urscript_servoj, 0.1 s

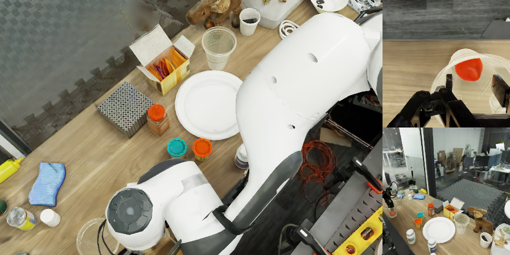R joints -4 51 45 -113 -57 138 76, 443 392 78, 0 0 -100, 1 100 0, 48. Camera 289 415 989, 29 -29 -91, -71 -71 0
servoj([-0.0724, 0.8873, 0.7938, -1.9666, -0.9899, 2.4010, 1.3307])
rq_move(105)

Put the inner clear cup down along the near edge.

servoj([-0.0772, 0.8795, 0.7985, -1.9718, -0.9877, 2.3970, 1.3272])
rq_move(107)
